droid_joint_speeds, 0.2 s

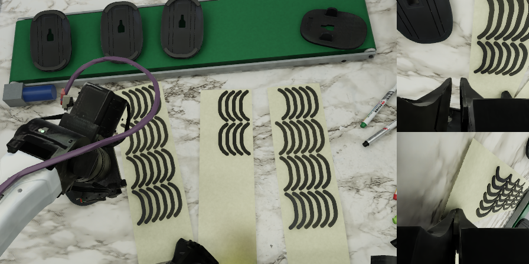R joints 84 109 53 7 16 -64, 128 115 14, 35 60 -72, 49 54 69, 0. L joints -22 76 54 -58 -10 -38, 211 236 91, 23 11 -97, 28 -96 -4, 12. Camera 4 0 852, 38 10 -92, 4 -99 -9

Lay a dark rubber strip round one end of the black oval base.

[0.00, 0.00, 0.00, 0.00, 0.00, 0.00, 1.00, -0.15, 0.60, 0.28, -0.01, 0.36, 0.17, 0.86]
